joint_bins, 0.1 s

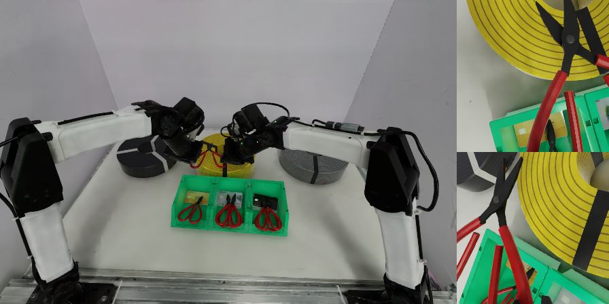R joints 47 120 104 -33 -10 38, 366 27 169, 32 60 -74, 31 -80 -51, 10. L joints -40 106 95 -54 -8 -19, 358 132 175, 41 -16 -90, -34 -94 1, 8. Camera -170 7 662, 76 1 -65, 2 -100 1

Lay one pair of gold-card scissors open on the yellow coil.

126 129 130 126 125 124 0 129 128 128 129 130 132 0
